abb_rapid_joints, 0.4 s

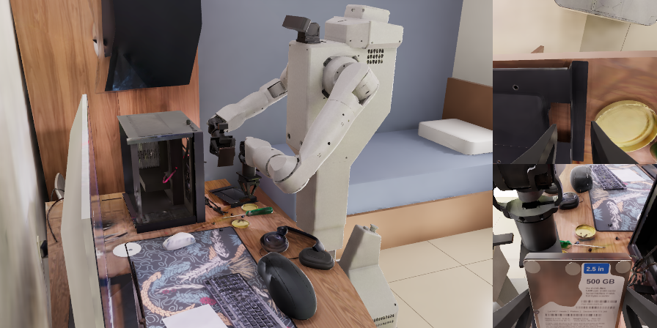R joints 26 -64 2 113 -37 7 62, 353 -246 187, 4 94 -35, 100 -3 1, 70. L joints 49 21 -95 -108 -43 13 84, 297 -113 41, 1 -1 -100, -20 98 -1, 28. Camera 976 1695 883, -33 -88 -34, -94 35 0
T_ROB_R: MoveAbsJ [25.6,-64.4,1.5,113.0,-37.1,7.1,62.4], vmax, fine, tool0;
T_ROB_R: g_MoveTo 70.0;
T_ROB_L: MoveAbsJ [49.0,20.5,-95.1,-108.3,-42.8,13.0,84.5], vmax, fine, tool0;
T_ROB_L: g_MoveTo 28.0;

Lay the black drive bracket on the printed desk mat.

T_ROB_R: MoveAbsJ [24.6,-60.2,0.8,110.5,-44.1,10.2,65.7], vmax, fine, tool0;
T_ROB_R: g_MoveTo 29.5;
T_ROB_L: MoveAbsJ [49.1,20.6,-95.1,-108.3,-42.7,12.9,85.0], vmax, fine, tool0;
T_ROB_L: g_MoveTo 28.1;
